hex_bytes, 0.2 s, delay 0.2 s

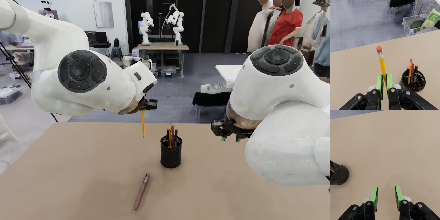R 205 344 477, 11 82 56, 98 -1 -18, 31. L -73 282 553, 15 59 80, 98 -2 -17, 6. Camera 535, 0 47 89, 100 -1 0

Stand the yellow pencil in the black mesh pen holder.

8008008008008008009E083887783F800800800FFF
